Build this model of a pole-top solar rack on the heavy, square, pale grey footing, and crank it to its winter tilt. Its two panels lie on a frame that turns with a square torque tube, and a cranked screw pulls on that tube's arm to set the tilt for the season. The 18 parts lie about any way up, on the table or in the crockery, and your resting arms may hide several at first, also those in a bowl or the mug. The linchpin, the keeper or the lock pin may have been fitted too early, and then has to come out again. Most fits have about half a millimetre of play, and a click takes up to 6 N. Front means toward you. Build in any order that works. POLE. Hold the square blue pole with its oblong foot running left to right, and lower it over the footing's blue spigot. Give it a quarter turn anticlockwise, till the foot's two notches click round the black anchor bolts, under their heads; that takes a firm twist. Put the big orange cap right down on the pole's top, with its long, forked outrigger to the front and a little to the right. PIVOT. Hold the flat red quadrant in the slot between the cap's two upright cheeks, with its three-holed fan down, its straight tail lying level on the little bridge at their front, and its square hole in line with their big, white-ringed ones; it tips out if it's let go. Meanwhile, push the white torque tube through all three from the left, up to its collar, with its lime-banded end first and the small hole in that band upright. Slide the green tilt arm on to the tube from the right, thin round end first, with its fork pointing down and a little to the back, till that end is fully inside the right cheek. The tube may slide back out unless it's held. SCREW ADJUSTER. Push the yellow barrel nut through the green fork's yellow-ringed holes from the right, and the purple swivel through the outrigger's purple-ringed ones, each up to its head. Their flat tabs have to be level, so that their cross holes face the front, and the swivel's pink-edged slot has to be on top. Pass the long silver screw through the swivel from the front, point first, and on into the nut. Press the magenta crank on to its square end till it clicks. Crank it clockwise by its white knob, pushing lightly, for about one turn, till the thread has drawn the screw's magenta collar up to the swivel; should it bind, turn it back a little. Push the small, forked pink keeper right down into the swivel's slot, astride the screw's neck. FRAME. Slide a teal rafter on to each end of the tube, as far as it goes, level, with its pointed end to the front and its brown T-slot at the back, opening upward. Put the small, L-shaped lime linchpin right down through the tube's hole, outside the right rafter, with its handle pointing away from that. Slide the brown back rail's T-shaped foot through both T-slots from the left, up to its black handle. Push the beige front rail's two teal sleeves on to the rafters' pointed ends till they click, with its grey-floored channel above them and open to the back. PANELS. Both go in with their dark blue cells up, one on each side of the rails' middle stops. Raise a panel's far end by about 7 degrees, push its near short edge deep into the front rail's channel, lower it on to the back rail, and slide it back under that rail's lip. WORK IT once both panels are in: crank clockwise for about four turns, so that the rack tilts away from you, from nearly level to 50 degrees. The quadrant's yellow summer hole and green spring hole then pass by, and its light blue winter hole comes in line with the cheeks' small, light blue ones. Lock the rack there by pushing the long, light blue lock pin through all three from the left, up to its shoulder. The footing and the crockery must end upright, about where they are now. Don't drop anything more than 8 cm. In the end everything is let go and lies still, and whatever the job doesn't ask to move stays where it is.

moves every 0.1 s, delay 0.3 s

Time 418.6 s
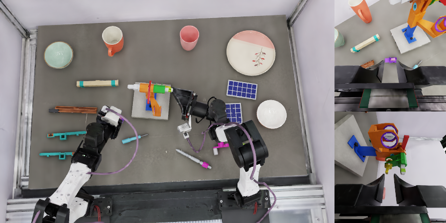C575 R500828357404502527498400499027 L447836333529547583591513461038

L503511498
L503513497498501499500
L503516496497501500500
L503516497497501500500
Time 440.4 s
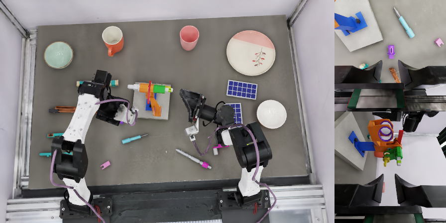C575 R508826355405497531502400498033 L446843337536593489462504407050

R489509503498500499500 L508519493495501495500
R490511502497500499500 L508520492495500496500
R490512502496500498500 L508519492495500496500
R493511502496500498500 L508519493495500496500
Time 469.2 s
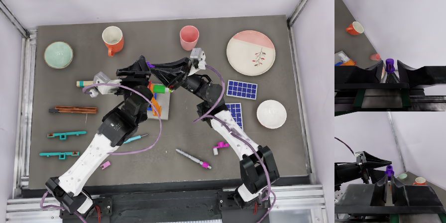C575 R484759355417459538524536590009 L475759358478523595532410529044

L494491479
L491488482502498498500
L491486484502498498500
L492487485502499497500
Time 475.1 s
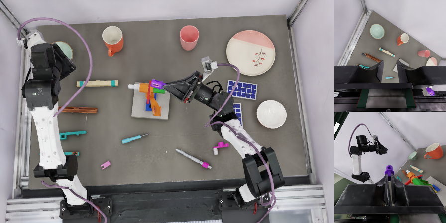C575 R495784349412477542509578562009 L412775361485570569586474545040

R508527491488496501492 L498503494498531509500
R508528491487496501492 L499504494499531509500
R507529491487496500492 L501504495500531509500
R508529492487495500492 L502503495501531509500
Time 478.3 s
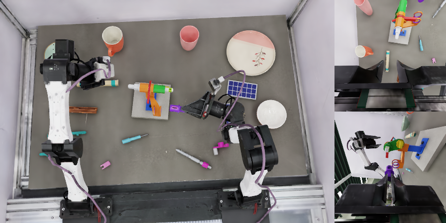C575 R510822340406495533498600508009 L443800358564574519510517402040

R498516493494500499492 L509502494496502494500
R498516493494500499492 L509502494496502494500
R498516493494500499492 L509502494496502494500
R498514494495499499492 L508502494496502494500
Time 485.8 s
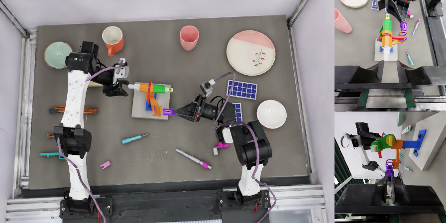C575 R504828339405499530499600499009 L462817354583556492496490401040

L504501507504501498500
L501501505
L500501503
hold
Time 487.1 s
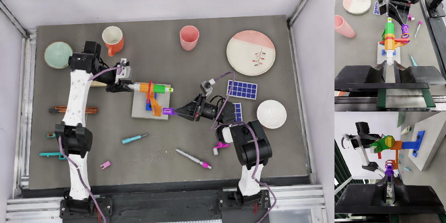C575 R504829339405500531500600499009 L465817357585552493494497400021

L500498501
L500498501
L500498501
L500498500
L500498500
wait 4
L499498500500500501479
L499498500500500501479
L499499500500500501488
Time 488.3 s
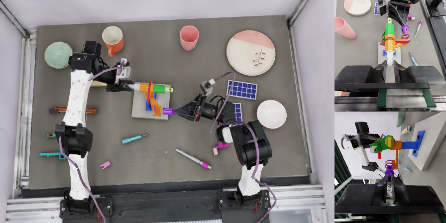C575 R504829339405500531500600499009 L465817357585552493493498400021

L499499500500499500488
L498500500499499500488
hold
hold
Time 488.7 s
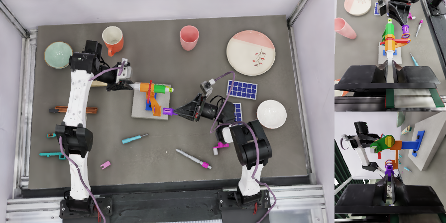C575 R504829339405500531500600499009 L465816357585553493493499400013

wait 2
R498500501501500501492
R497499501501501502492
R495500501
R494500500
R492499500
R492498500
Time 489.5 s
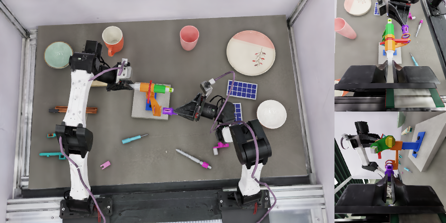C575 R503829339405499531499600501009 L465816357585553493493499400013

R491498500
R490499500
R492499500
R494500500
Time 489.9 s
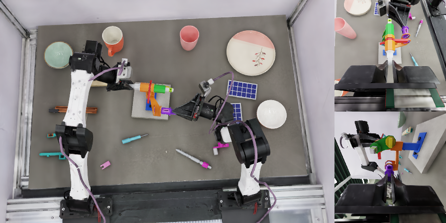C575 R502829339405498531499600502009 L465816357585553493493499400013

R497501500497500500492
R497501500497500500492
R497501500497500500492
R497501500497500500492
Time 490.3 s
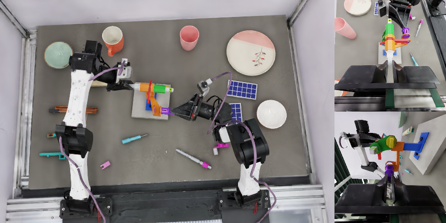C575 R500829339405498531498600503009 L465817357585553493493499400013

R498501500497500500492
hold
hold
hold
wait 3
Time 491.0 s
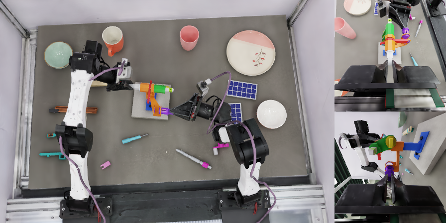C575 R500829339405498531498600501009 L465817357585553493493498400013

hold
R496499500
R492498499501500500492
R490498499
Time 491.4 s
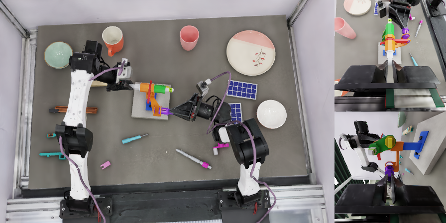C575 R500829339405498531498600500009 L465817357585553493493498400013

R490497499502499500492
R493498500
R495498499
R495499499
R495499499
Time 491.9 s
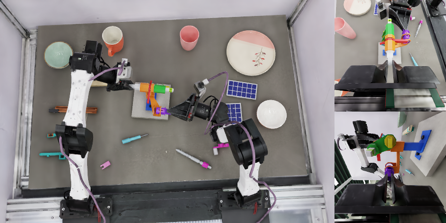C575 R497829339405499531498600499009 L465817357585553493493498400013

R494499499
R493498499
R491498499503499501492
R493498499503499501492
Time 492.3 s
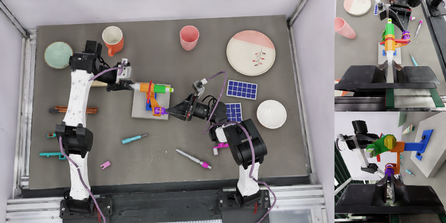C575 R496829339405499531499600499009 L465817357585553493493498400013

R495498499503499501492
R498498498503499500492
R499498498503499500492
R499498498503499500492
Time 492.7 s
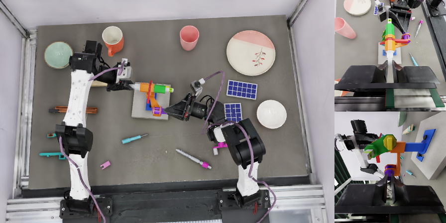C575 R494829339405499531499600499009 L465817357585553493493498400013

R499498498
R499498498
R499498498
R499498499
R499498499
R499498499
R499498499
R499498499
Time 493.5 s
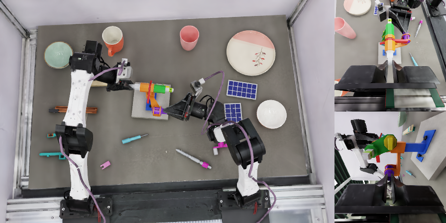C575 R494829339405499531499600500009 L465817357585553493493498400013

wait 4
R499499500500500501514
hold
R500499500500500500520
R504503502498501499509
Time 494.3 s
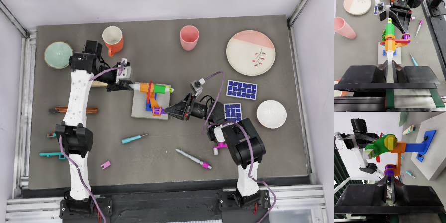C575 R494829339405499531499600501009 L465817357585553493493498400013

R504505503497501499506
R504506503496501499500
R504506503497501499500
R504506503497501499500
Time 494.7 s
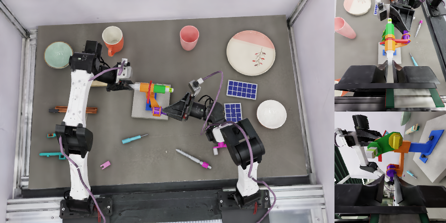C575 R492827338404496529497600504028 L465817357585553493493498400013

R503506502497501499500
R502505501497501499500
R501505500497501499500
R501504500
R501503500
R501502500
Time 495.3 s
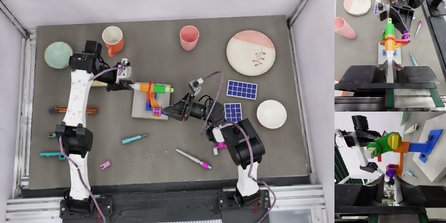C575 R492827338404497529498600503029 L465817357585553493493498400013

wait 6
R507501498
R513501498
R512500498
R511496497
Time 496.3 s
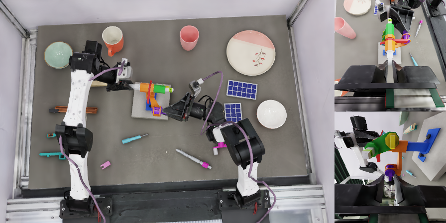C575 R493828338404498529498600502029 L465817357585553493493498400013

R508493495504498501500
R508493493504497501500
R506491495505497501500
R506489495505498501500
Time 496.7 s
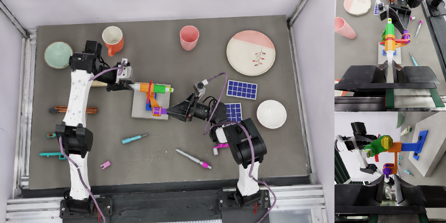C575 R497831339405501532500600498029 L465817357585553493493498400013

R506489495505498501500
R508489495505499501500
R508488496506499502500
R505486496507499502500
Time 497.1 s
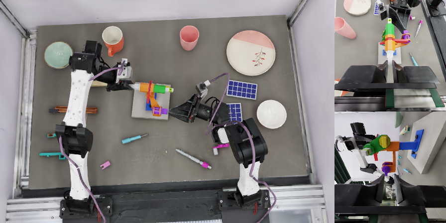C575 R499832339405501532500600496029 L465817357585553493493498400013

R502484496507498502500
R499484496507497502500
R499485496506497502500
R499485497506498502500
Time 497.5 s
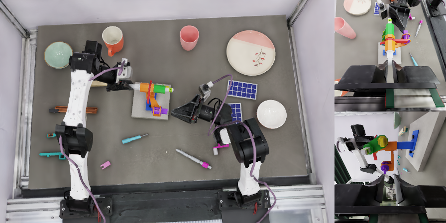C575 R502833339406502533501600496029 L465817357585553493493498400013

R499484497506498502500
R499485498506498502500
R499487498505499501500
R500493499503499501500
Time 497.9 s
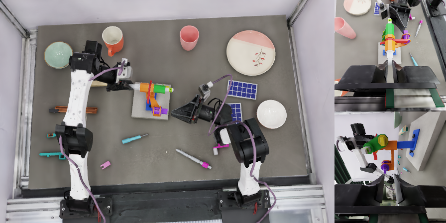C575 R502832338405501532500600497029 L465817357585553493493498400013

hold
hold
R500503501
R500503502
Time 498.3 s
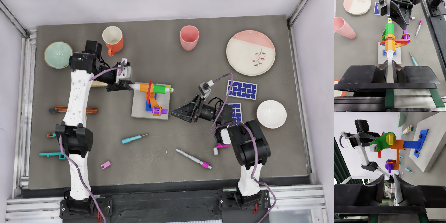C575 R502828338405498531498600502029 L465817357585553493493498400013

R500503502
R500503502
R500503502
R500503502
R500503502
R500503501
R507511491502496493500
R515518480505491488500
R515517479505491487500
R514513476507491487500
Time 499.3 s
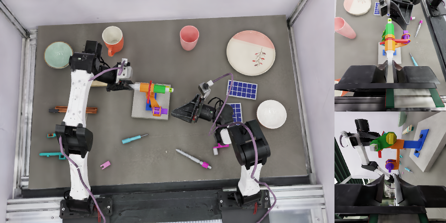C575 R502829337405499531499600501029 L465817357585553493493498400013

R510510476507491486500
R510511475507491485500
R511511475507491485500
R511511474507491486506
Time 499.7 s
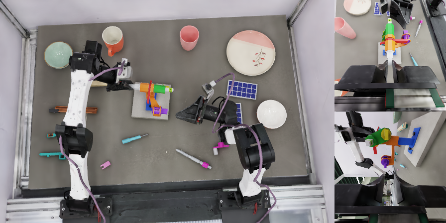C575 R506832335404507526509599507029 L465817357585553493493498400013

R511512474507491486506
R510511475507490486507
R510509476508490486500
R510506477509490486505
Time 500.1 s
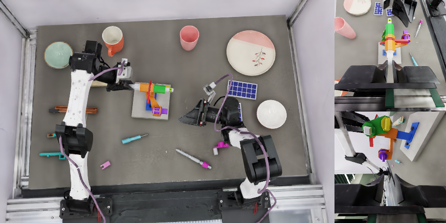C575 R509833330404518521522596517034 L465817357585553493493498400013

R511505477510490486500
R512505476510489485505
R512506476511489484500
R514507475512488482500
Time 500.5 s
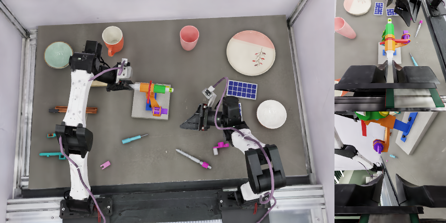C575 R512835325405529515532591526039 L465817357585553493493498400013

R515508473513488480500
R517507473513487479500
R517506473514487478500
R516506473514486478500
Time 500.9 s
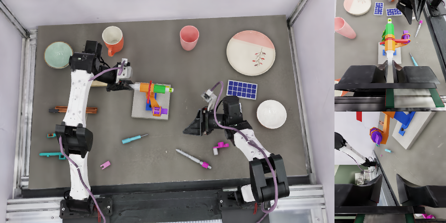C575 R516836321409541512542582539042 L465817357585553493493498400013

R516506473514486478500
R518506474514487478500
R518505476514487478500
R519505476514487478500
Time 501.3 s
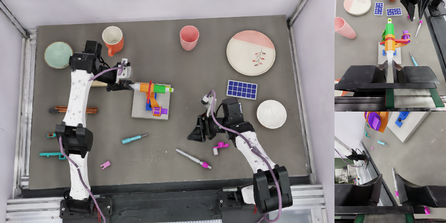C575 R520838316418556510551566555042 L465817357585553493493498400013

R518505477514487477500
R519505477513488477500
R520504478513488477500
R521505478513489477500
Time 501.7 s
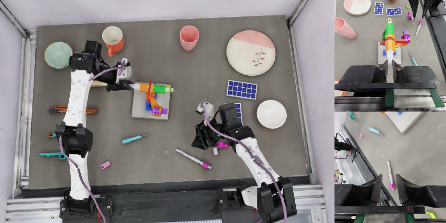C575 R524839311427567511556549567042 L465817357585553493493498400013

R522506478513490477500
R523507477512490476500
R525510475511491476500
R526514470510491477500
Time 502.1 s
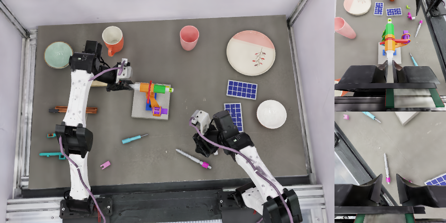C575 R528839307439578516556527578042 L465817357585553493493498400013

R526516465509490479500
R523520466506492486500
R519521471503494491500
R516523477501497495500
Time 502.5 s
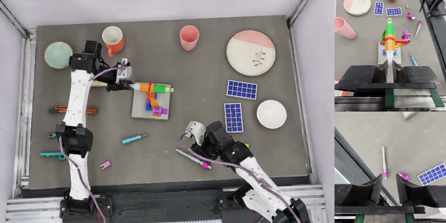C575 R532838300453585523550504587042 L465817357585553493493498400013

R511519483499497496500
R508518487498498497500
R506516491498498497500
R505517491498498497500
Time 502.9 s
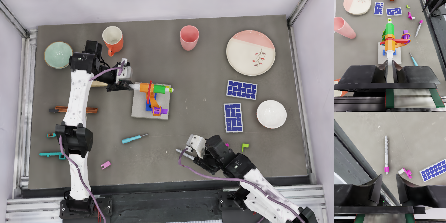C575 R536842294455586525545498589042 L465817357585553493493498400013

R505516492498498497500
R504516492498498498500
R504516492498498498500
R504514493498498498500
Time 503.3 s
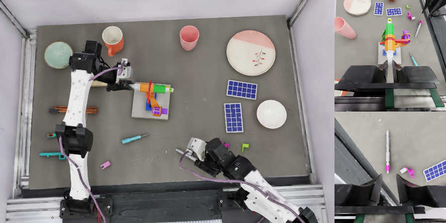C575 R537845292456587524545498589042 L465817357585553493493498400013

R503511493498498498500
R502508494
R502508494
R503508494
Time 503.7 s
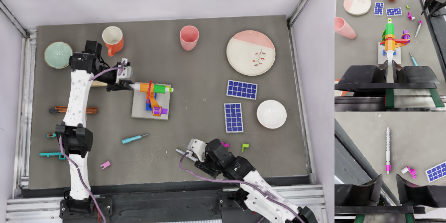C575 R537847292457587523545498589042 L465817357585553493493498400013

R503508494
R503506494
R501504496
R500501497
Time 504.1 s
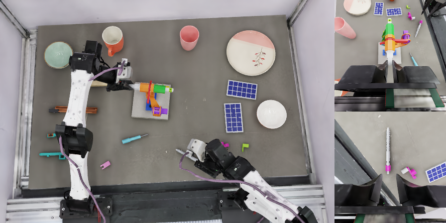C575 R537848291457587523545499589042 L465817357585553493493498400013

R500501498
hold
hold
hold
